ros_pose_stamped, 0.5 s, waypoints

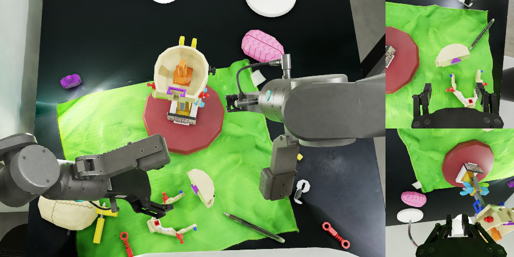R 372 -66 206, 39 25 -89, -19 96 19, 16. L 249 70 110, 7 -65 -76, -97 -21 9, 72. Camera 105 19 891, 30 -1 -95, -3 -100 0
right_pose: {position: {x: 0.3722, y: -0.0658, z: 0.2059}, orientation: {x: -0.073, y: 0.968, z: 0.112, w: 0.211}}
right_gripper: {position: 0.0162}
left_pose: {position: {x: 0.2489, y: 0.0699, z: 0.1097}, orientation: {x: 0.739, y: -0.575, z: 0.244, w: 0.250}}
left_gripper: {position: 0.0717}

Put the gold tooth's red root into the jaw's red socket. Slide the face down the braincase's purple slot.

right_pose: {position: {x: 0.3451, y: -0.1389, z: 0.1312}, orientation: {x: -0.238, y: 0.942, z: 0.139, w: 0.189}}
right_gripper: {position: 0.0160}
left_pose: {position: {x: 0.2553, y: 0.0036, z: 0.1122}, orientation: {x: 0.855, y: -0.502, z: 0.114, w: 0.061}}
left_gripper: {position: 0.0721}
